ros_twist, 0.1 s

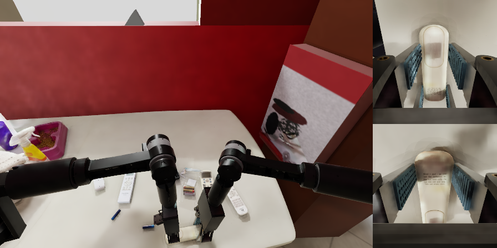R 360 -41 20, -4 18 -98, -99 -17 1, 43. L 346 48 52, 0 -1 -100, 99 16 0, 34. Base. Camera 108 1 730, 77 0 -64, 0 -100 0

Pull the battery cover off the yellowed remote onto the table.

right_twist: {linear: {x: 0.000, y: 0.000, z: 0.000}, angular: {x: 0.00, y: 0.00, z: 0.00}}
right_gripper: {position: 0.000}
left_twist: {linear: {x: 0.019, y: -0.004, z: -0.029}, angular: {x: 0.00, y: -0.04, z: 0.01}}
left_gripper: {position: 0.036}
cmd_vel: {linear: {x: 0.000, y: 0.000}, angular: {z: 0.00}}
